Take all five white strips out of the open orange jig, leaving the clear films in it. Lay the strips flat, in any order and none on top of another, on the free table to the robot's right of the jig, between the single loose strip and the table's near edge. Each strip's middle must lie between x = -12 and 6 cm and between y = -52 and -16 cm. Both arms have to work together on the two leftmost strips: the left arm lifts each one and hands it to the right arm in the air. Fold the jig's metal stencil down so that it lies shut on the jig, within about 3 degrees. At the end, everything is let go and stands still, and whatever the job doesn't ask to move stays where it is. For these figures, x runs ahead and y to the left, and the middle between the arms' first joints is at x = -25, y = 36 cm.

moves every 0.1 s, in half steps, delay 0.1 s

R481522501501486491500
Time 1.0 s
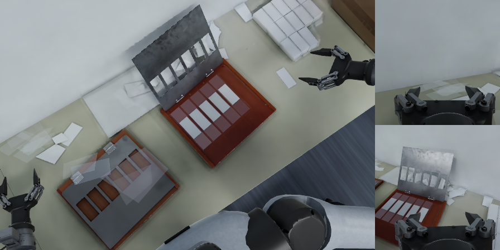C574 R583737364427557538546499589090e637711251 L369778294474530592596499527090e448764157

R462544499502472485500
R451556497501466482500
R454558496499466481500e508438558
R471534497500480488500e509442537
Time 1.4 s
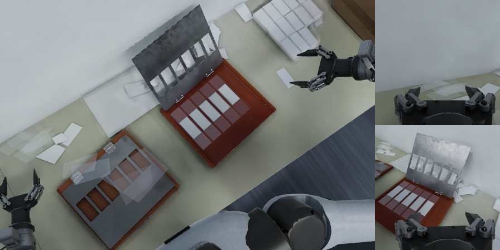C574 R574746364427565523524493597090e638706259 L369778294474530592596499527090e448764157

R474540497498480487500
R463550497500472484500
R469534498500480488500
R473536498500480488500
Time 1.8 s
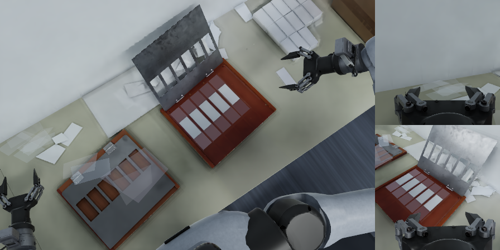C574 R568754364431571512509491599090e638697269 L369778294474530592596499527090e448764157

R462548499503470483500e488460565
R469534498500478488500e491464548
R474536497500480488500
R466548499502472485500
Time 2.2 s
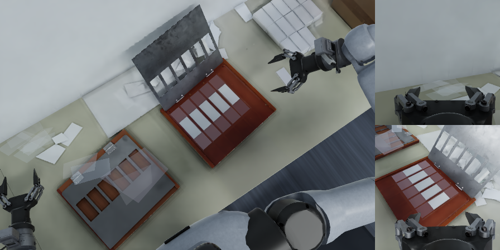C574 R561763364438578501488490599090e635692280 L369778294474530592596499527090e448764157

R467534497500480488500
R473536498500480488500
R464548498501470482500
R469534498500480488500
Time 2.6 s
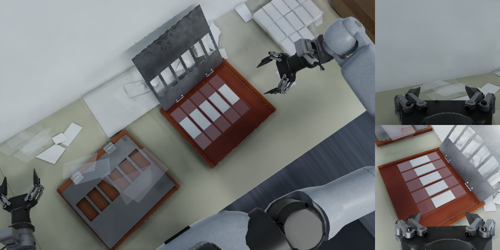C574 R555770364446584492471491595090e631690290 L369778294474530592596499527090e448764157

R471534497500480488500
R466550499501472482500
R467534497502478489500
R474534497500480488500
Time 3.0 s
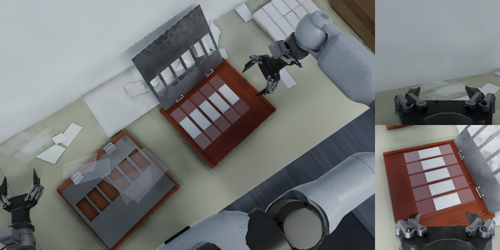C574 R548778364457589485455493589090e623687303 L369778294474530592596499527090e448764157

R470546499500474484500
R467534497502478489500
R480530498501484491500
R482532499499484490500
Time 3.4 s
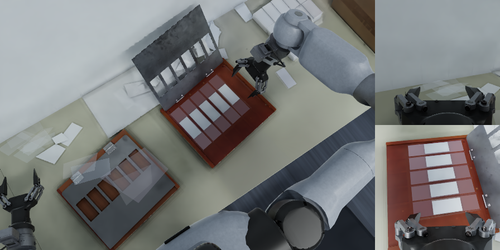C574 R543784364466592480443496582090e617686311 L369778294474530592596499527090e448764157

R476528498501482491500
R484524500501486491500
R489516498500492493500
R492514498
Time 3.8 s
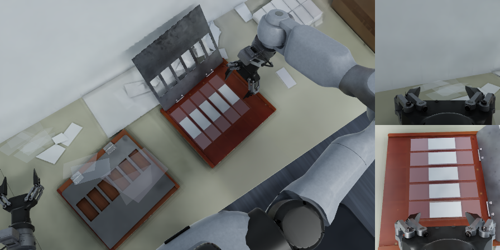C574 R538788364473594477435499576090e611686316 L369778294474530592596499527090e448764157

R494514499
R494514499
R494512499500498500500
R494510499
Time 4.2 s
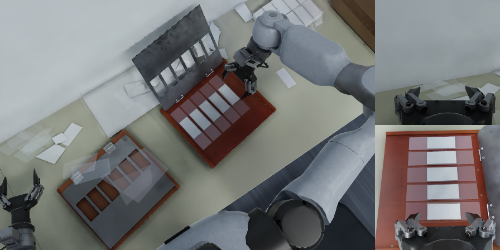C574 R537790364473594477434500575090e609686318 L369778294474530592596499527090e448764157

R492510498
R494510499e488490509
R497508498e491490508
hold
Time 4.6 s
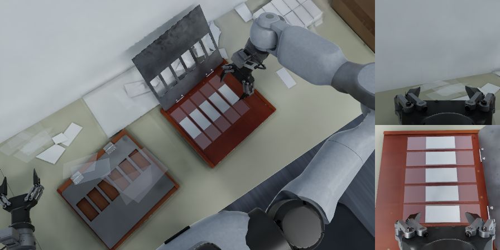C574 R536792364474594477434500575090e608685319 L369778294474530592596499527090e448764157

hold
hold
R500516500
R498532499
R502534497
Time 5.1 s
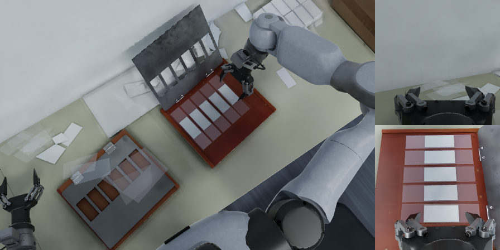C574 R535795365473594478434499575090e607685320 L369778294474530592596499527090e448764157

R502524497
R501512498498500499473
R502506497498500499473
R501502498500500500481
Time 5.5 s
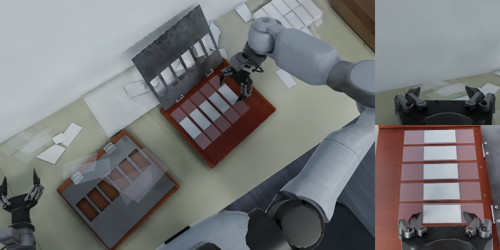C574 R535797364474594477434500575074e606686321 L369778294474530592596499527090e448764157

R504504498501500498489
R504504498501500498489
R504504498500500500489
R504492498
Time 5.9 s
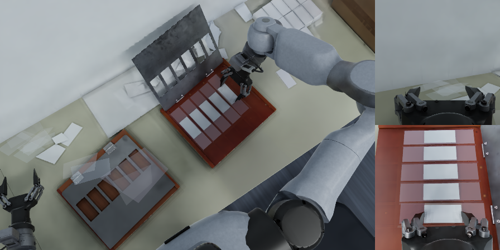C574 R535797365474594477434500575074e606686321 L369778294474530592596499527090e448764157

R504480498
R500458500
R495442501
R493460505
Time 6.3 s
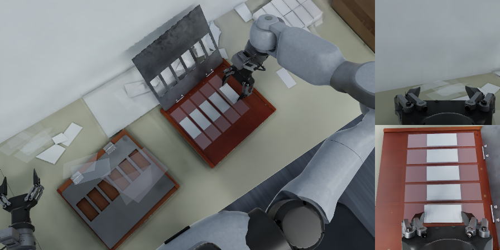C574 R536791364474594477434501575069e608685319 L369778294474530592596499527090e448764157

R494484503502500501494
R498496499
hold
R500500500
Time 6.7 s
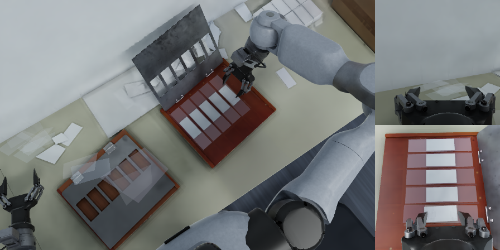C574 R536789364474594477434500575063e608684319 L369778294474530592596499527090e448764157

hold
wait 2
R501510498500498500527
R502518497500496500527
R503520495498496499518
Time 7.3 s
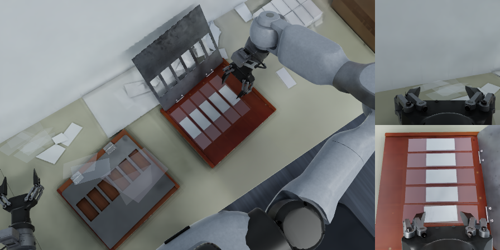C574 R536791364474594477433500574085e608684319 L369778294474530592596499527090e448764157

R502516497
R501514498
R501512498500498500500
R501512498
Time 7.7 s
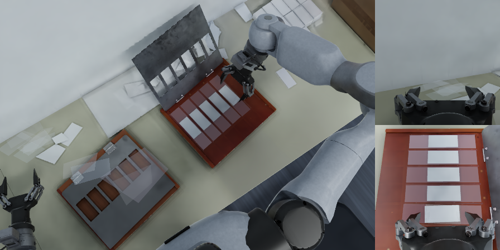C574 R536794363474594476432500574089e607685320 L369778294474530592596499527090e448764157

R501514498500496500500
R501510498
R501504498
hold
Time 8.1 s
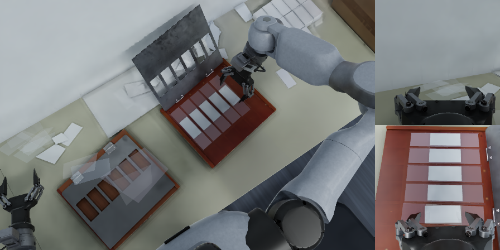C574 R536795363475594476431500572089e607685320 L369778294474530592596499527090e448764157

Re495492504
Re495492504
hold
hold
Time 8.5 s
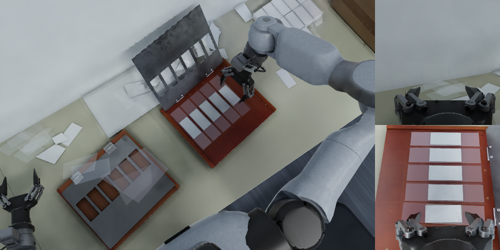C574 R536795363475594476431500572089e606684320 L369778294474530592596499527090e448764157

hold
hold
hold
hold
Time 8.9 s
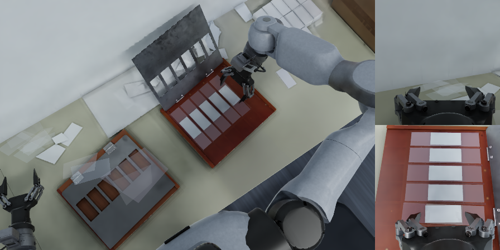C574 R536795363475594476431500572089e606684321 L369778294474530592596499527090e448764157

R499506502
R499510502
R502514501
R502514501
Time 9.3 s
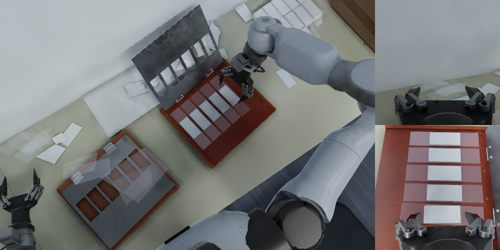C574 R536797363475594476431500572089e605684321 L369778294474530592596499527090e448764157

R503510499
R503506499498500499474
R503504499498500499474
R502502501500500500481
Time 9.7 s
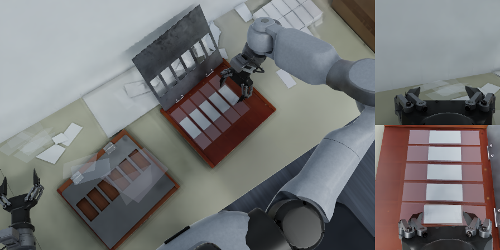C574 R536797363475594475431500572074e605685322 L369778294474530592596499527090e448764157

R504506500501502498489
R504506500501502498489
R504504500501500498489
R505504499
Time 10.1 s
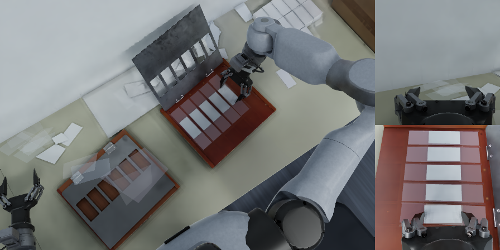C574 R535797364475594476431500572074e605685322 L369778294474530592596499527090e448764157

R505504499
R505504499
R505504499
R505504499
R505504499
R505504499
R505504499
R505504499
R505504499
R505504499
R505504499
R505504499
R505494499
R507484500
